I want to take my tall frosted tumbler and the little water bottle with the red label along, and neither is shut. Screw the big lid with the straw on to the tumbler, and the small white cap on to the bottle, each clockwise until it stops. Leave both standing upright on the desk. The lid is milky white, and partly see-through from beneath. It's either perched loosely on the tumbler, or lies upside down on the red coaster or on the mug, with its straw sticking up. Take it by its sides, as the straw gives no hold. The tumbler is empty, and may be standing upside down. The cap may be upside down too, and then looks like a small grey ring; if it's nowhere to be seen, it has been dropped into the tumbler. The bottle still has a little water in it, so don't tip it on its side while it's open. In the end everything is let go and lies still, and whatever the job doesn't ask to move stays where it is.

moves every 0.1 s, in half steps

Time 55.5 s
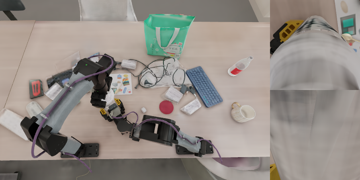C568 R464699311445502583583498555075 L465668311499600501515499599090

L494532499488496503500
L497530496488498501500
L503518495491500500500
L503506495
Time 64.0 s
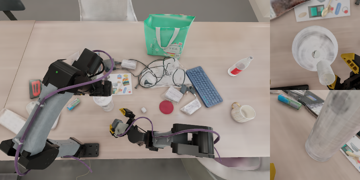C568 R477690290426526561547455576092 L460647309507597523600494496092

R580476538530438399500 L516494499502472481500
R589494542522434402500 L517498501500472482500
R597496537513432411500 L517498501500472482500
R601480530505430423500 L517498501500472482500
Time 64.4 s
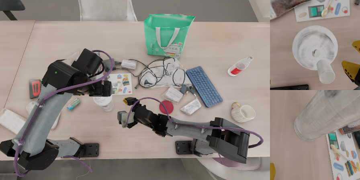C568 R489687300426554541501440580092 L460647309507597523600494496092

R611482504494430433500 L517498501500472482500
R620490484484432440500 L516498503500474482500
R628502459470434446500 L514498504501476483500
R633504443461436451500 L513502506500478487500
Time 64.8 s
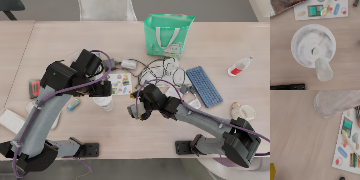C568 R501685304433572516467451581092 L460646308508597523600491500092

R626494440448442464500 L512502508501482489500
R619492441436448472500 L510502511502486492500
R603496489436466485500 L508500511503490495500
R589492531442482497500 L506500512503494495500
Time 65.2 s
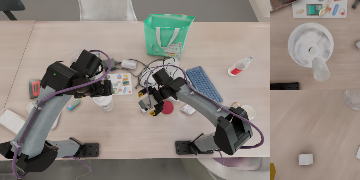C568 R517685306440577479447481583092 L461647308510597523599488507092

R572514540455494501500 L505500509
R557536529466498502500 L504500506
R543550485475494497500
R531550464479490492500
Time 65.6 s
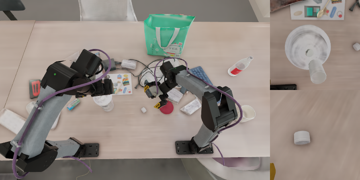C568 R524694314437570468450495587092 L462647309512596524599486508092

R523526460488490492500
R523512466494492490500
R520502476498492490500
R518498480500492491500
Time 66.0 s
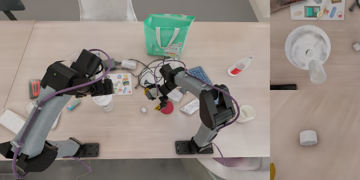C568 R524696312437569464449498586092 L462647309512596524599486508092

R519498478500492491500
R518498480500494491500
R518498480498494490500
R517498482498496490500
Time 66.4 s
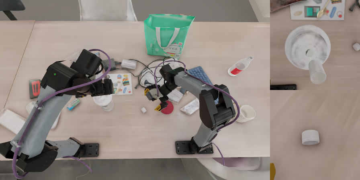C568 R525697311438569463448498585092 L462647309512596524599486508092

R516496485499496493500
R511494490499498493500
R507492494
R503492499
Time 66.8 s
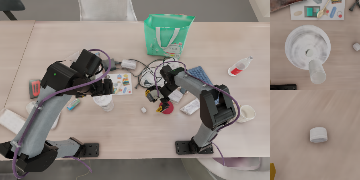C568 R527697309441571461446502584092 L462647309512596524599486508092

R499492502
R498496504
R498498504
R498498504
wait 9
R488510497501498503491
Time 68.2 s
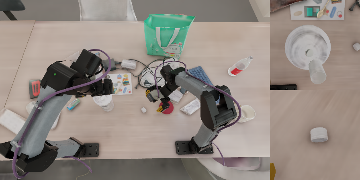C568 R527696309441571462446501584090 L462647309512596524599486507092

R477520492501496503491
R465538486501492503482
R453554478501488503482
R458558476497492501482
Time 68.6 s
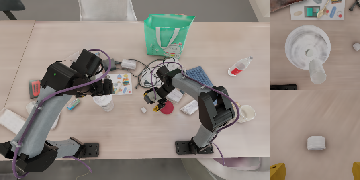C568 R522698308443572461442498582066 L462647309512596524599486507092

R468562478494496499489
R477558483494500499494
R478554485
R479552483
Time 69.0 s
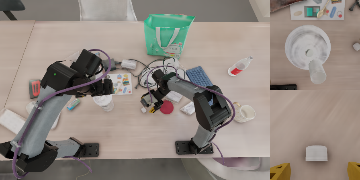C568 R518702305443572461441498581058 L462647309512596524599486507092

R479550483494502499500
R484544486494502499500
R490536489494502499500
R495532491494502499500
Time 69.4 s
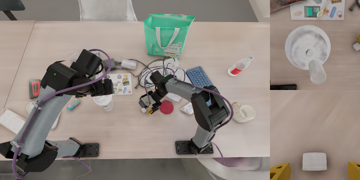C568 R516704305443572461441498581058 L462647309512596524599486507092

R498532490494500499500
R499530488492500498500
R499530488492500498500
R499526488494500499500
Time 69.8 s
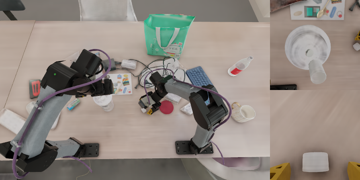C568 R517707304444572460442500581058 L462647309512596524599486507092

R497514492
R496502498
R497498501
hold
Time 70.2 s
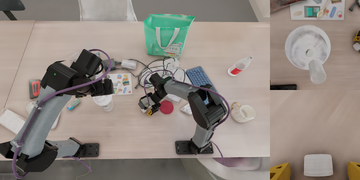C568 R516708304443572460442500581058 L462647309512596524599486507092

hold
R500500500497500501493
R500500500498500499493
R500500500500500500486
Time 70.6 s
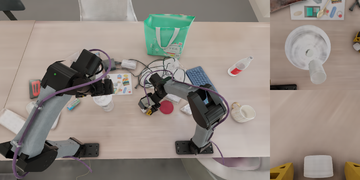C568 R516708303443571459442500581049 L462647309512596524599486507092

R502498501500500500486
R502498501500500500486
R502498501500500500486
R502498501500500500486
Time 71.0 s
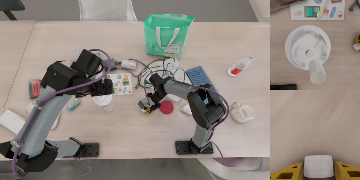C568 R516708303443571459442500581029 L462647309512596524599486507092

R500498500500500500486
R500498500500500500486
R500498500500500500493
R500498500500500500493
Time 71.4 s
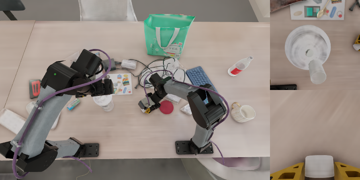C568 R516708303443571459442500581027 L462647309512596524599486507092

R500498500500500500493
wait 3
R501466503 L525488512503502488494
R501434503 L551476524507504475494
R500400533503520512490 L591468541511510454488
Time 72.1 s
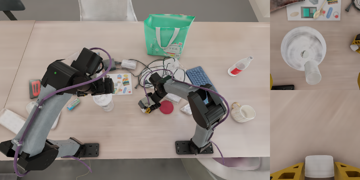C568 R516706303443571458442502582027 L465645310516596524598482506085

R500376560509540524490 L623464554513514440488
R505366587509558537490 L656466563514522425488
R509370604506568547490 L680466568512528413488
R516370603503566555490 L690474561509536407488
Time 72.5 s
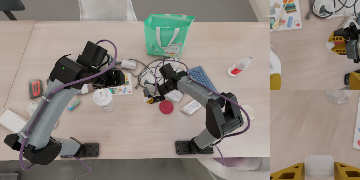C568 R519688315424561479467492594027 L484643318547585524588453496066

R521362601504564562490 L692488553502542406488
R537350586509556562490 L680506545497546412491
R552344573513548561490 L670512543496546419495
R551366551517534548490 L639528537495540436500
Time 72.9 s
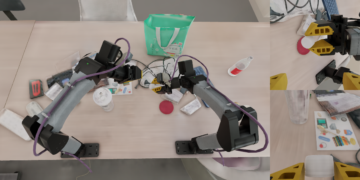C568 R527670327408539505501489599027 L508649326576564509564425486055

R546396533518524537490 L615540532493532450500
R524434516516512523490 L574524517497522465500
R512458508514506513490 L547502504500514476500
R503470508514502509490 L527484495502510481500
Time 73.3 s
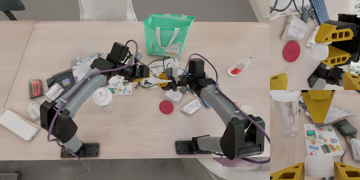C568 R531663329405529513510489599027 L518656330584554500553417484055

R501474507514502504490 L521480492503508484500
R504476506514502504490 L517484492502506487500
R504478506514504502490 L515488492501504489500
R504480506514504502490 L512492493500504491500
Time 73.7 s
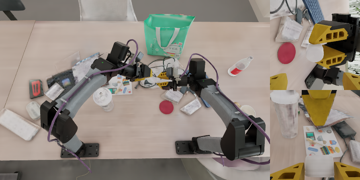C568 R531661329405528514510487599027 L520654329586550499549415482055

R502484505513502502490 L507494494501502494500
R501490507506502501490 L504492497
R502500505 L500494500
L498494499
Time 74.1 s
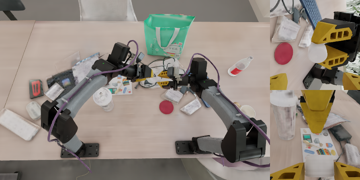C568 R531659329405526515511483598027 L521654329587548498547414482055

L496494498
L497496496
L497496496
L496494498
L498492499
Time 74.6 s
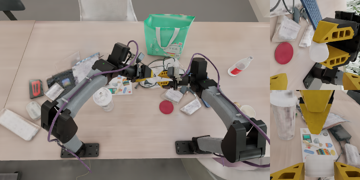C568 R531659330405526516511483598027 L521655329587549498548414482055

L498492499
L498492499
L498494499
hold
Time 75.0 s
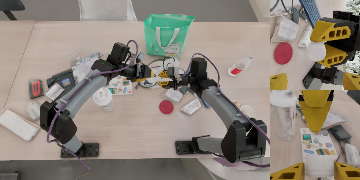C568 R531659330405526516511483598027 L520653329588548498547414481055

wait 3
L516508503499502502500
L531516504
L543522507
L549528514498500504500
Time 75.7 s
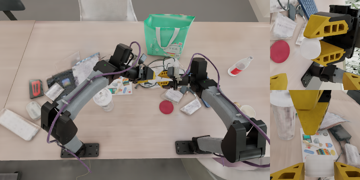C568 R531659330405526516511483598027 L523653326588548496546414480055

L546534524
L542538529500494504500
L537538529500494504500
L535534530503494504500
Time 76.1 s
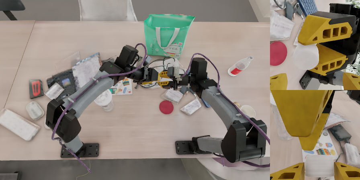C568 R531659330405526516511483598027 L529656325588548494546413481055

L528530531503494504500
L519526529503494504500
L515520529503494504500
L513520528503494504500
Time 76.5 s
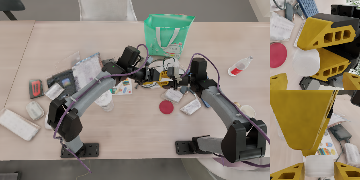C568 R531659330405526516511483598027 L530657326587548495546414481055

L513520528501494503500
L512522526501494503500
L509520522
L505514513
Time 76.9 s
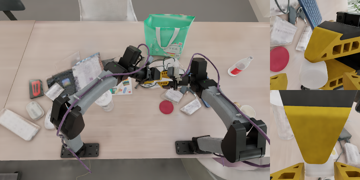C568 R531660330405526516511483598027 L531659328587549496548414482055

L503502508
L501496503
hold
hold
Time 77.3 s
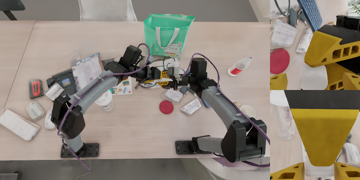C568 R531660330405527516511483598027 L532659329587549498548414481055

hold
L499502497499502502493
L499502497499502502493
L499502497499500502486
L499504497499502502486
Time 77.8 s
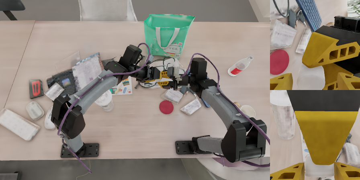C568 R531660330405527516511483598027 L532658330587549498548414481040

L497506496497502501486
L497506496497502501486
L498502495497502501486
L501498494498502499486
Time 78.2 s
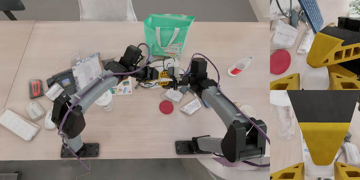C568 R531660330405527516512483598027 L532659330587550498549415482027

L501498494498502499486
L501498494498502499493
L500498496498502499493
L500498496498502499493
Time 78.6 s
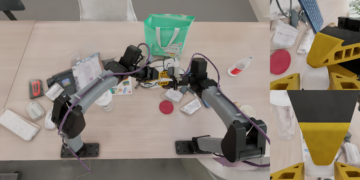C568 R531660330405527516512483598027 L532659330587550498549415482027

L500498496
L500498496
L500498496
L500498496
L500498496
L500498496
L500498496
L500500496
L500498496
L500498496
L500498496
L500500496
R499498502503500499540 L479468492488484506490
R499498502503500499540 L460438490478466514490
R519492498502500501540 L423412481462436524490
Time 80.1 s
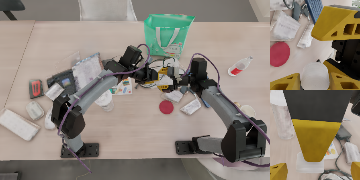C568 R531660330405527516512483598069 L530659327585553496553415493027

R540488495502500501527 L390384479458412533490
R570490511497512492520 L351402465452390546490
R587488526493522486507 L324438456442376557490
R592502563491544476500 L297492444436366565490
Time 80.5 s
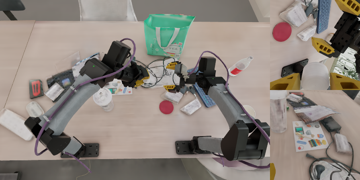C568 R542658334408531525521482596092 L512640318573567513559428537027

R592524596486566469500 L278522435435360571490
R597536619486582469500 L280522431450366567490
R609528638490592473500 L286504430466376563490
R626512646501598478500 L327488449486402549490
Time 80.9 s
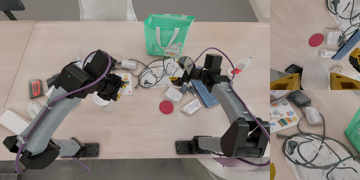C568 R555665348428548551550484585092 L487641306542589519542462582027

R636500644509600482500 L362482468498426537490
R644490635516600485500 L405490490506450529490
R651480629521598488500 L433498506509464524490
R659472617528598491500 L450498516512474521490
